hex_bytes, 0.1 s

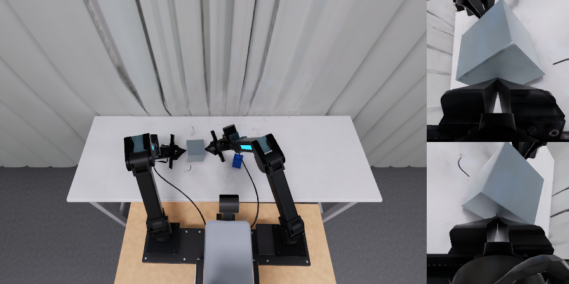R -44 1068 622, -79 58 16, -33 -65 69, 0. L -156 1057 607, 73 54 42, -9 68 -73, 0. Camera 1132, 0 85 53, 100 0 0

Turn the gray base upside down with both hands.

7D17C982E84A7BB85EFFF7CA83B82D7B17C17B5FFF
